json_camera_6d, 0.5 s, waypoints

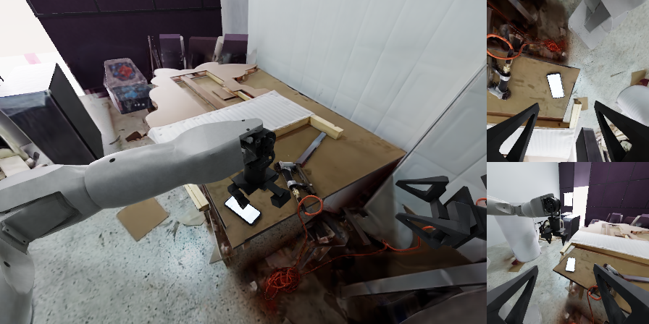R 330 78 381, -87 -28 41, 49 -61 62, 89. L 29 101 542, 0 72 70, -74 47 -48, 89. Base. Camera 751, 0 -72 -70
{"right": {"position": [0.330, 0.078, 0.381], "rotation": [-0.073, -0.742, -0.666, 0.493, -0.607, 0.623], "gripper": 0.089}, "left": {"position": [0.029, 0.101, 0.542], "rotation": [0.673, 0.516, -0.530, -0.740, 0.468, -0.483], "gripper": 0.089}, "base": [0.000, 0.000, 0.000]}

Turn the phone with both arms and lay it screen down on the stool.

{"right": {"position": [0.330, 0.078, 0.381], "rotation": [-0.074, -0.745, -0.662, 0.497, -0.603, 0.624], "gripper": 0.089}, "left": {"position": [0.029, 0.100, 0.542], "rotation": [0.671, 0.517, -0.531, -0.741, 0.470, -0.479], "gripper": 0.089}, "base": [0.025, -0.003, 0.019]}
